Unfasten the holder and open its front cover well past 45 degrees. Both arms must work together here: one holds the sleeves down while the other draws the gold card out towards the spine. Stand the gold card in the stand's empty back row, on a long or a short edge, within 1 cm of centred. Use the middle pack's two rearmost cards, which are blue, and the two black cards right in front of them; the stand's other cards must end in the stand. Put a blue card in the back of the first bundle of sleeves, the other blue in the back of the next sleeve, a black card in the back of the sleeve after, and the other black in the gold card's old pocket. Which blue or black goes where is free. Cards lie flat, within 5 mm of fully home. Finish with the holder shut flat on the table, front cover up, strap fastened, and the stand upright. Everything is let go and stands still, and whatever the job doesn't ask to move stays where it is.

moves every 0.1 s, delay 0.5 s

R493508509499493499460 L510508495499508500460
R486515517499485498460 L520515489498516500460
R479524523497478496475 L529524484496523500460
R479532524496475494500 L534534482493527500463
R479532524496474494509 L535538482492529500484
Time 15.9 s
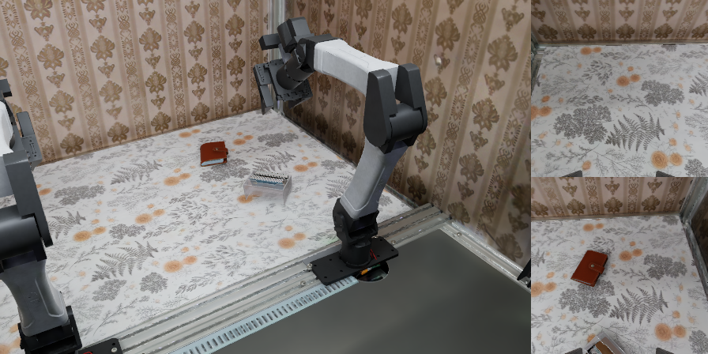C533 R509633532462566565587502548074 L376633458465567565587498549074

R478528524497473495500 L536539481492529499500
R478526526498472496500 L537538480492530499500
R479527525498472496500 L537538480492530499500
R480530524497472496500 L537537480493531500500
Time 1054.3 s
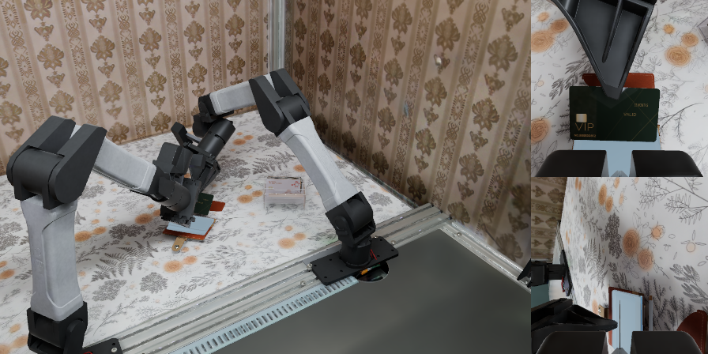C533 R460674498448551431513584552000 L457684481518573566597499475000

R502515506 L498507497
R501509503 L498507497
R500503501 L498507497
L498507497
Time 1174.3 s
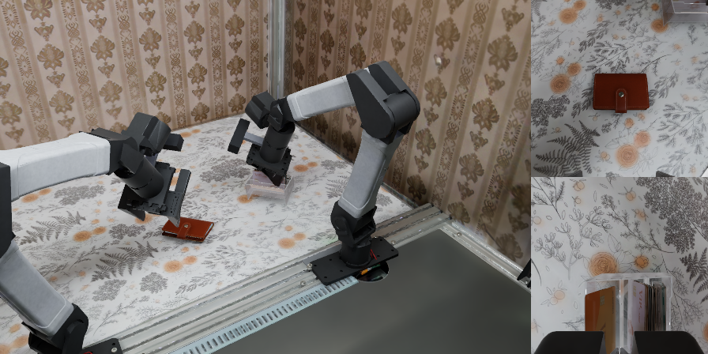C533 R510675510475591532524474594001 L449658451515581557597500475074

hold
hold
R500501500
R500502500
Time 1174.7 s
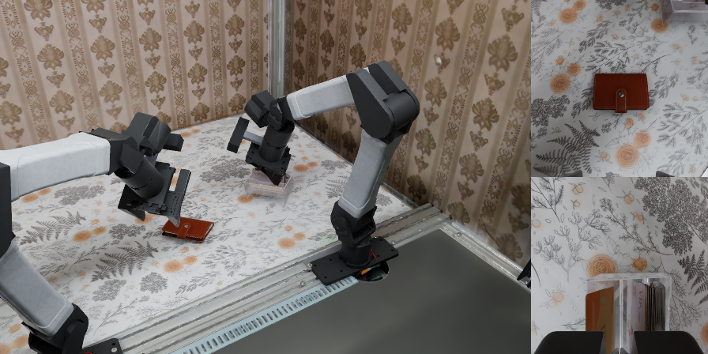C533 R509674510474591532524474593001 L449658451515581557597500475074

R500503500
R501503499499500500514
R502503498499500500513
R502503498499500500509
R502503498
R502503497
R502503497
R502503497
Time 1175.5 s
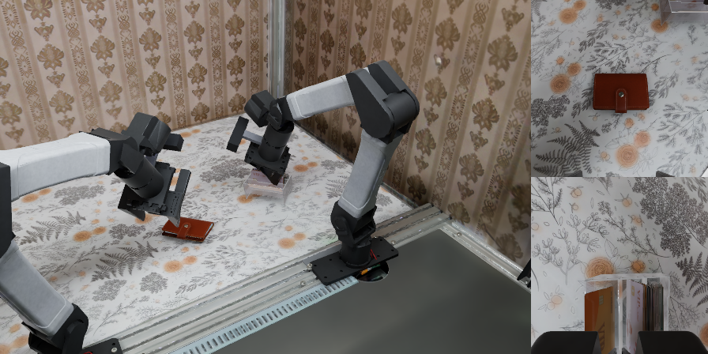C533 R509674511473591533525473593011 L449658451515581557597500475074

R503503497
R502503498
R502501497
R502498497
R502495496
R502493496
R500489498
R498486500
R496480501
R495476501503500502500
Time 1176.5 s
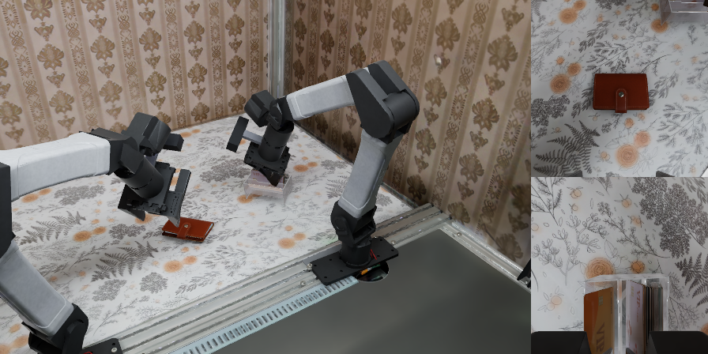C533 R509674511474591533525474593013 L449658451515581557597500475074

R493472502503500503500
R493472501503500503500
R494471501503500503500
R495471500503500503500
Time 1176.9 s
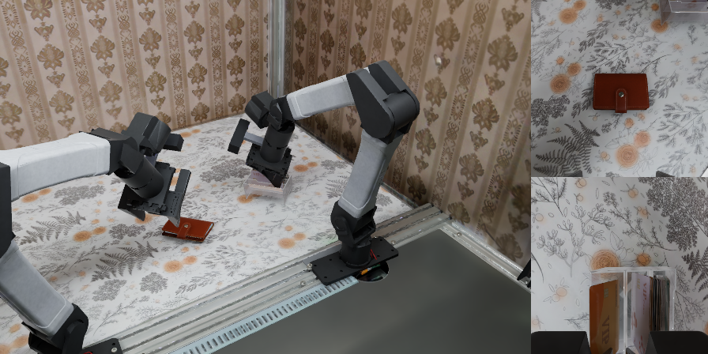C533 R511674509476592530524475594013 L449658451515581557597500475074

R496468500503501504540
R497465500504501504540
R499463500504501504540
R499462500503501504525
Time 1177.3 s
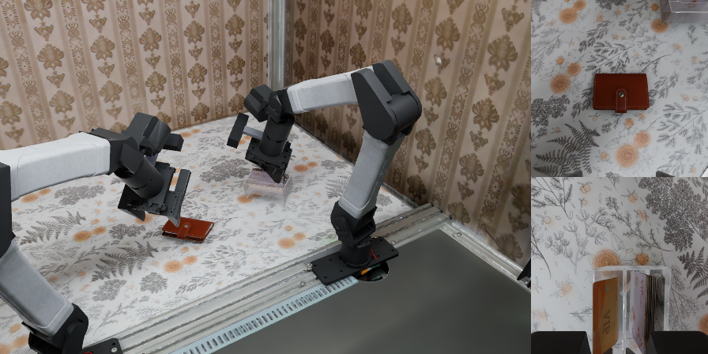C533 R510669508476593529523476594013 L449658451515581557597500475074

R501462500503501503512
R501462500503501503500
R500471501504501503500
R498480502504501504500
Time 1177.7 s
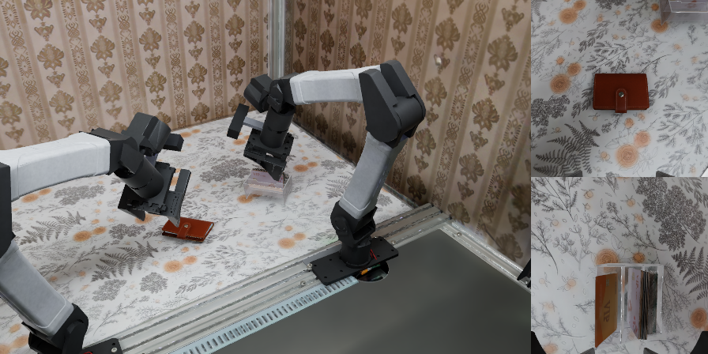C533 R511662507476593529522476594056 L449658451515581557597500475074

R499487501503501503500
R500489501502501502500
R500489501502501502500
R500489501502501502500
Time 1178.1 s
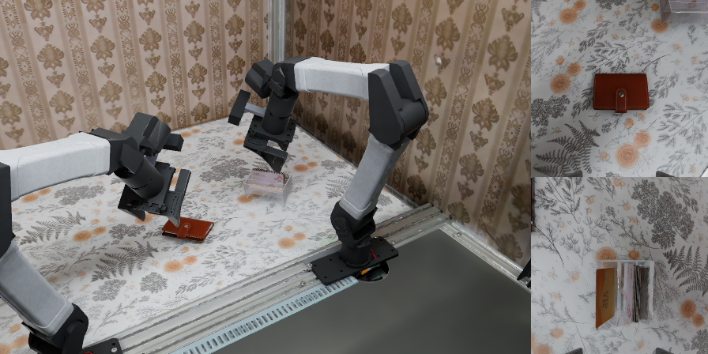C533 R512653506476593529522476594074 L449658451515581557597500475074

R499491502502501502500
R500494501
R500498500
hold
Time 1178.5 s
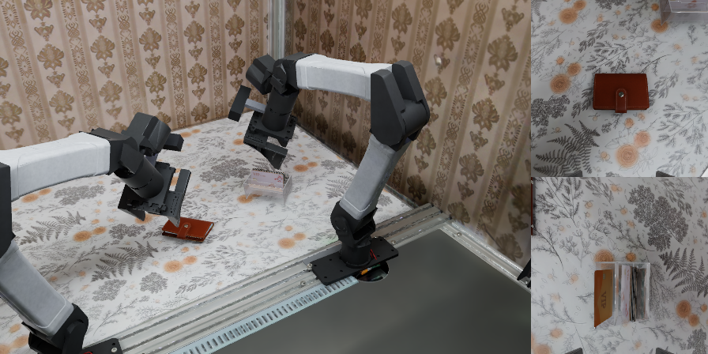C533 R512652506475592530523475594074 L449658451515581557597500475074

hold
hold
hold
hold
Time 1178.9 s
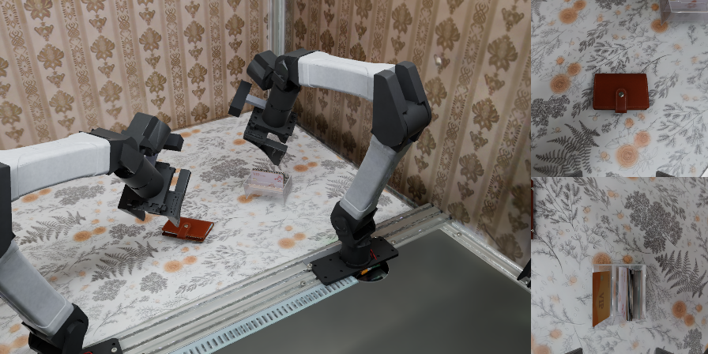C533 R511649507473591532523474594074 L449658451515581557597500475074

hold
hold
hold
hold
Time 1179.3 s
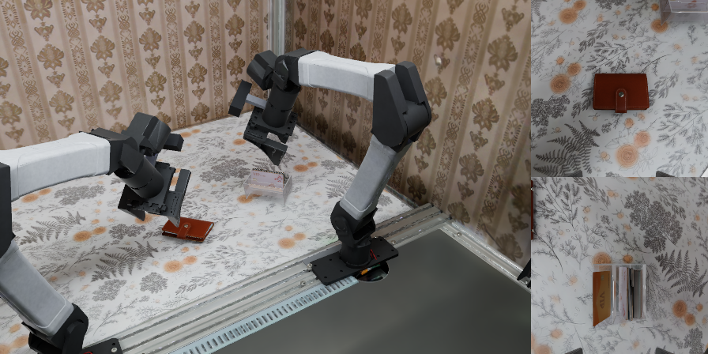C533 R511649507474591532524474594074 L449658451515581557597500475074

hold
hold
hold
hold
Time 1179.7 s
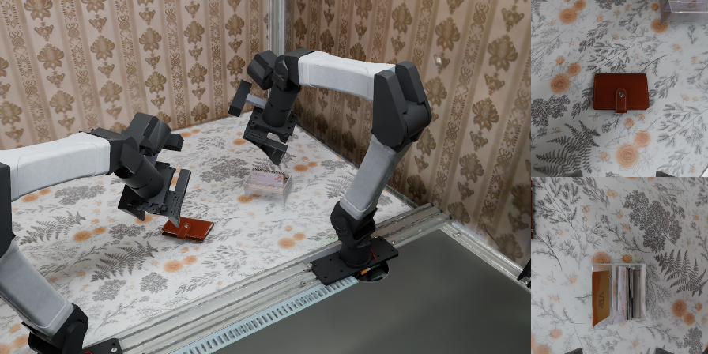C533 R511649507474591532524474594074 L449658451515581557597500475074

done
